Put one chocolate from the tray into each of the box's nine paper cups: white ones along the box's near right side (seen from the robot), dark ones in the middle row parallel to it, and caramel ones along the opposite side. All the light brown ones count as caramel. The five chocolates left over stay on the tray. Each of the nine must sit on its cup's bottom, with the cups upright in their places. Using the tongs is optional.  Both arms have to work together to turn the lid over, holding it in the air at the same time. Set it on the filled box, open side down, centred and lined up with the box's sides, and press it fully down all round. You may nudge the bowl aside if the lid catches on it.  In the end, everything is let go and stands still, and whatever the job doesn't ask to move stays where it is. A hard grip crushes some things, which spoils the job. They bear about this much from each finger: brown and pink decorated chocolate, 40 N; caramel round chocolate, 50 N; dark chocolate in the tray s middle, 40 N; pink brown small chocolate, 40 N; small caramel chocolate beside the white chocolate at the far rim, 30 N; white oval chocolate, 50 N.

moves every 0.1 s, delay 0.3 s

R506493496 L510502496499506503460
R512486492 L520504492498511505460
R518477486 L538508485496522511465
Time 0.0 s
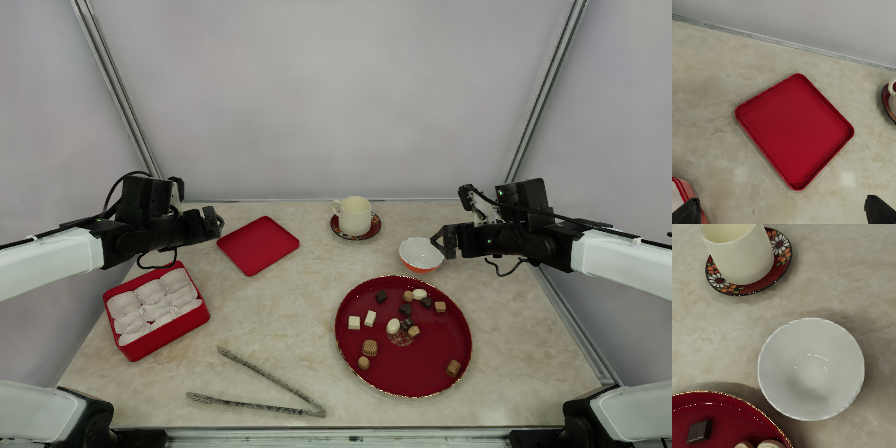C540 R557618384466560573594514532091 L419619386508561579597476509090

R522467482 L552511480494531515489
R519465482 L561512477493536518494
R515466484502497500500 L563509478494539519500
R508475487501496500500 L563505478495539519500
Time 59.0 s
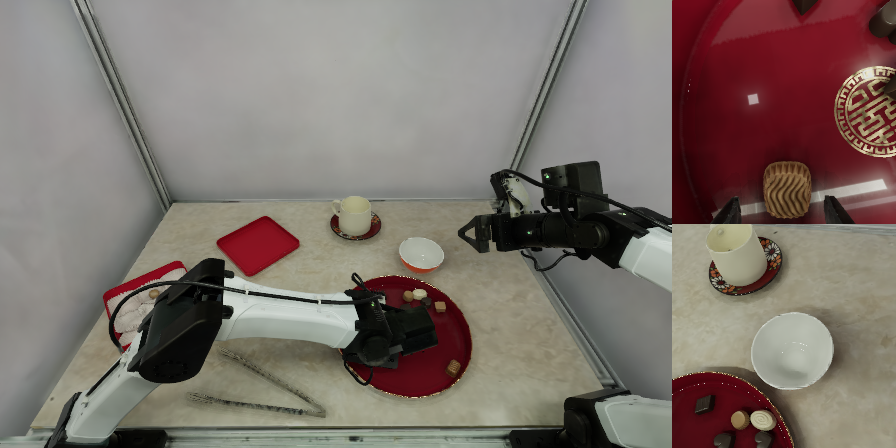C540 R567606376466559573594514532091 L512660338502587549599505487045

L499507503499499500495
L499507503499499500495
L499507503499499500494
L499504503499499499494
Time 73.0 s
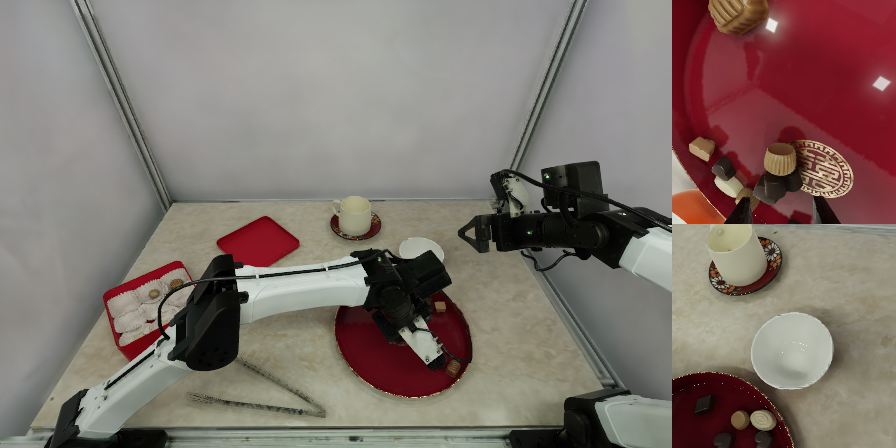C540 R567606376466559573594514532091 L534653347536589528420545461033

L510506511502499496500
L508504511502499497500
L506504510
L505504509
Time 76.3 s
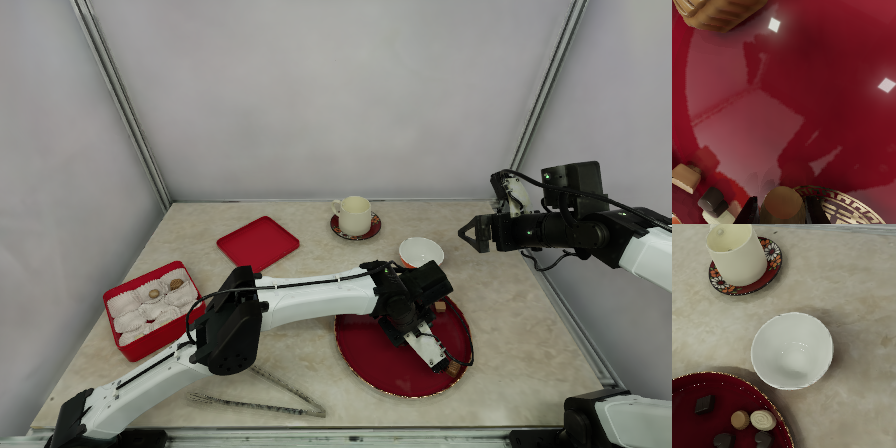C540 R567606376466559573594514532091 L538661351538588528421547461024

L499461492500501499500
L496455489501501498500
L488455486500500500500
L484446485500498499500
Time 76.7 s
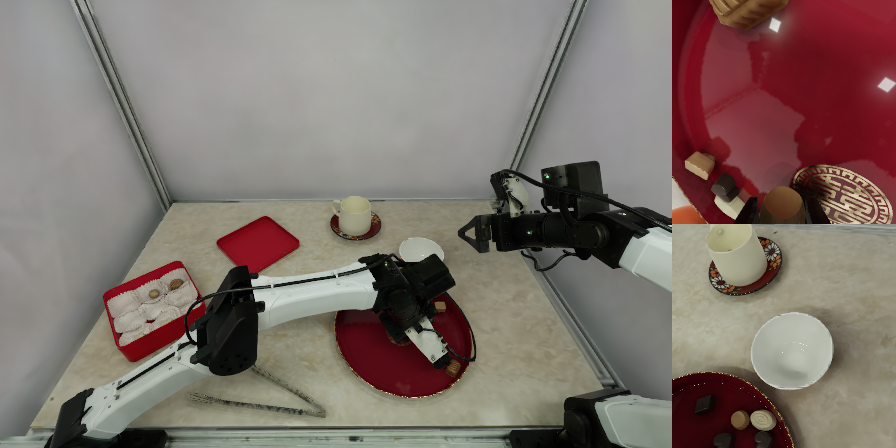C540 R567606376466559573594514532091 L539656351538588529421547461024

L475439491500494499500
L467439498499490500500
L450452504498484501500
L437467508497479502500
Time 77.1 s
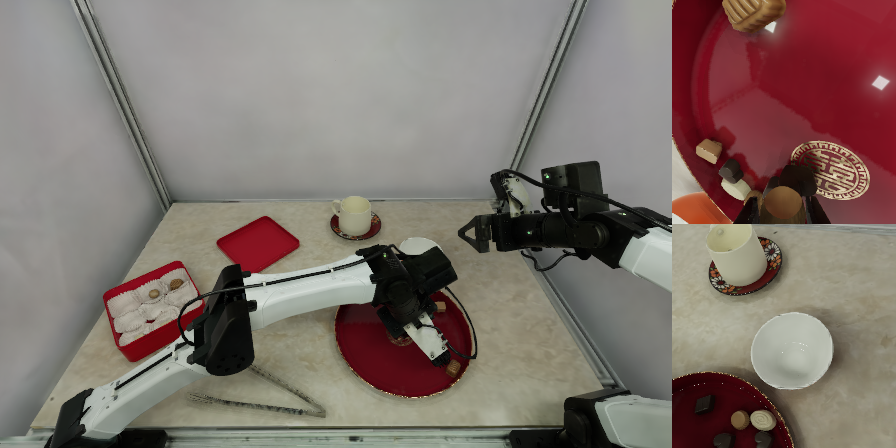C540 R567606376466559573594514532091 L536650349536589527419544461024

L421481510496474503500
L422478519499471498500
L425477522500469495500
L427478521501469494500
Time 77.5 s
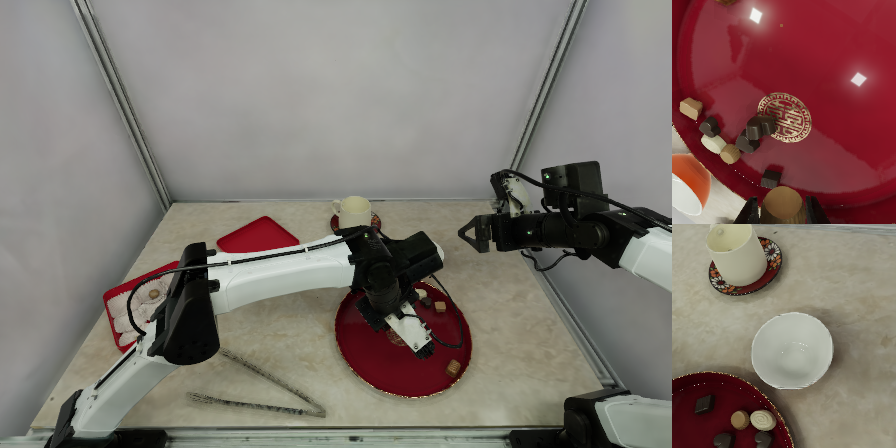C540 R567606376466559573594514532091 L520641346526593527421536451024

L427481520500469494500
L426485518500469495500
L424488517499470496500
L422489516499470496500
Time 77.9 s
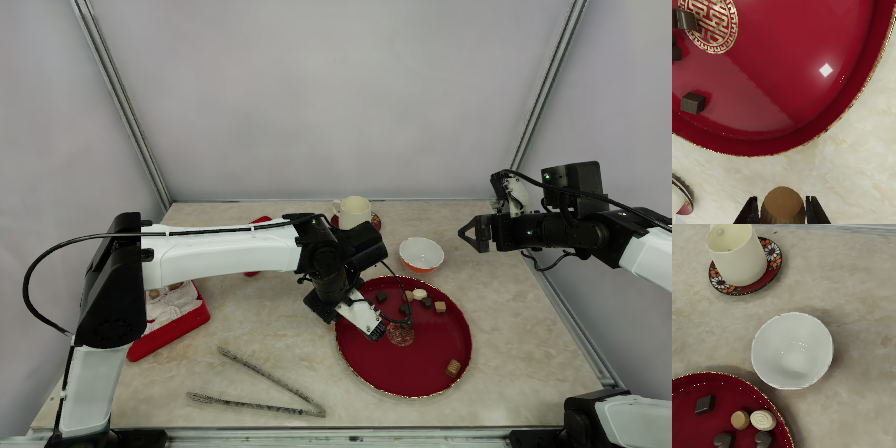C540 R567606376466559573594514532091 L494639350514595529436531430024

L421490514499470496500
L420492513498471497500
L421493511498471497500
L420495509496472497500
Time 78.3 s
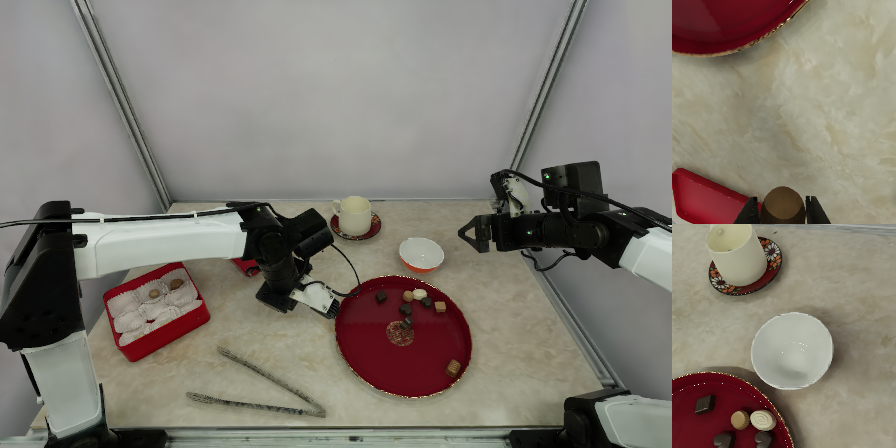C540 R567606376466559573594514532091 L468637354504596529459528413024

L418498506495473498500
L418499503494473498500
L419499502494474497500
L420500500493475497500
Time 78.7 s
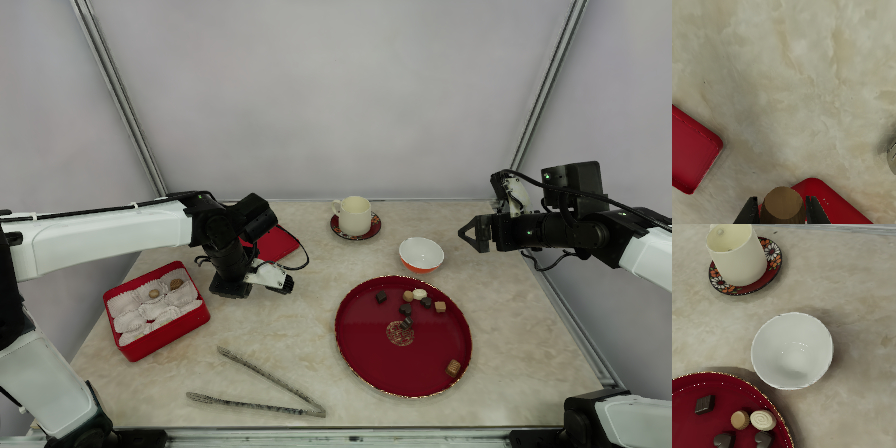C540 R567606376466559573594514532091 L442636359497596528487527405024

L421500500493476497500
L422500499493478497500
L423501498493479496500
L424500499493480495500
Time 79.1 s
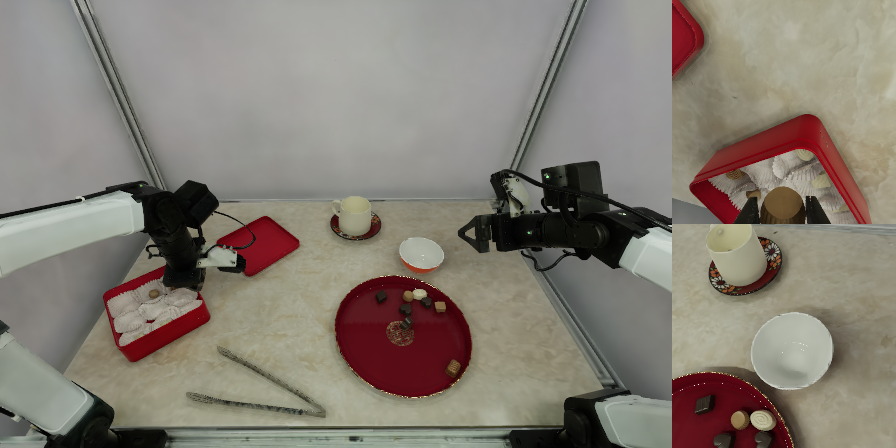C540 R567606376466559573594514532091 L415635362491597522518523404024

L432504501494482495500
L441508504495484495500
L455516504496488495500
L464519505497490495500
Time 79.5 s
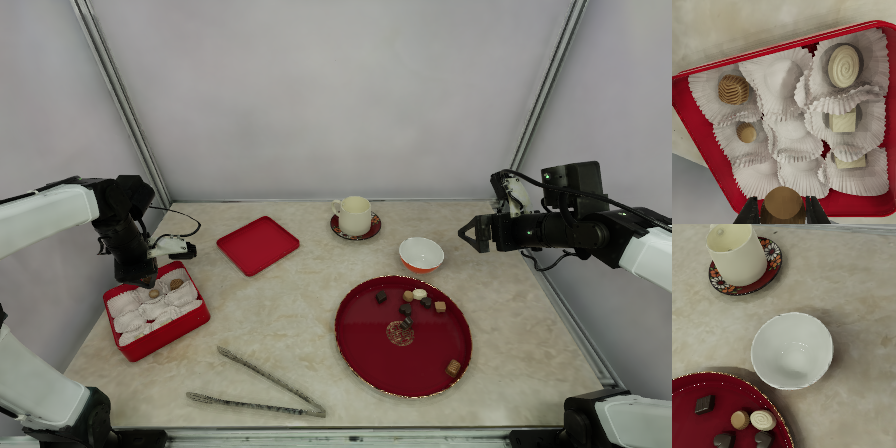C540 R567606376466559573594514532091 L388635363488598514545518413024

L475517506499494496500
L482513509502496497500
L491506509503499498500
L497501508503500498500
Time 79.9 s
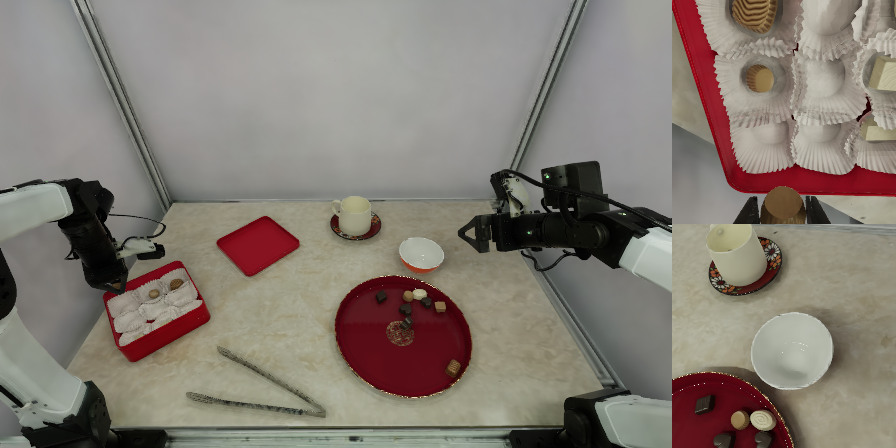C540 R567606376466559573594514532091 L372641362490599505560510421024

L500500506
L501500505
L500499505
L500499505
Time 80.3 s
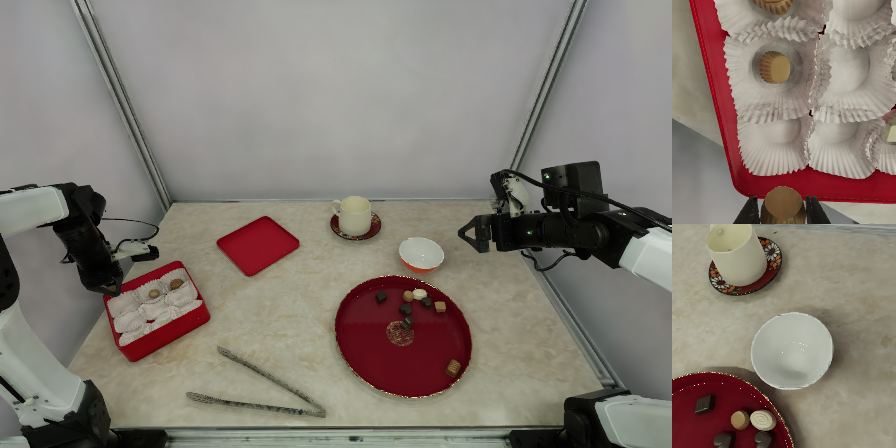C540 R567606376466559573594514532091 L369643363491599505562509422024

L500499505
L500499503
hold
hold
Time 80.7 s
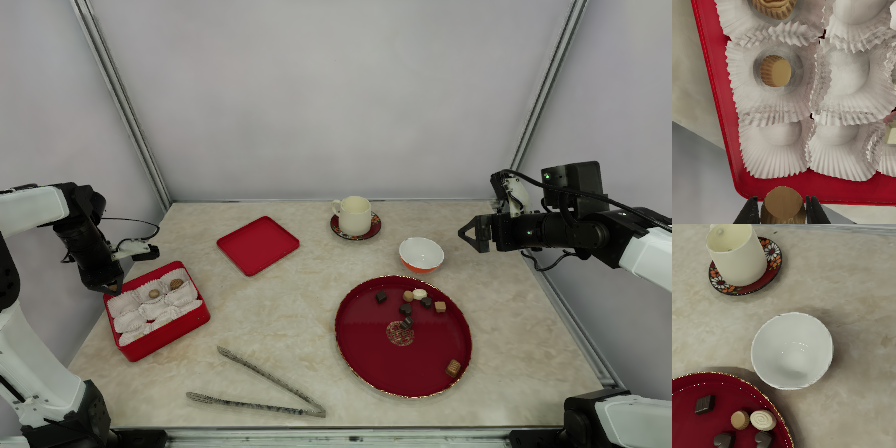C540 R567606376466559573594514532091 L369643363492600505562509422024

hold
hold
L499507500
L499515501
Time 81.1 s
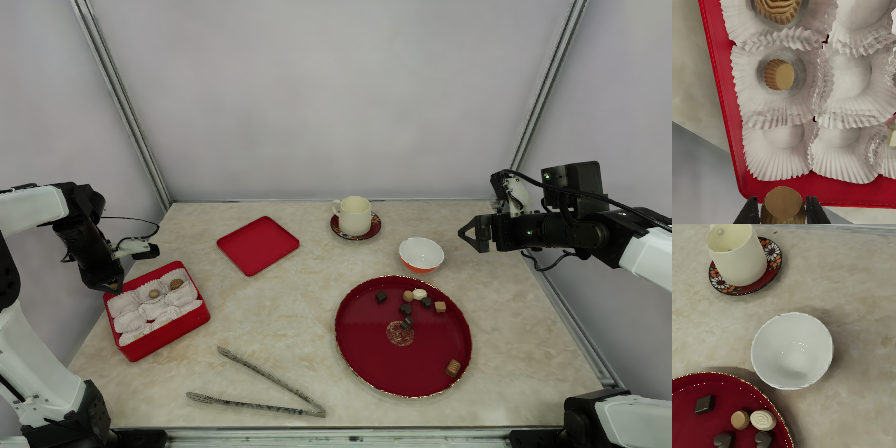C540 R567606376466559573594514532091 L369643364493600506562510422024

L499524501
L500533498
L501537495
L501535495
L500528496
L500522496
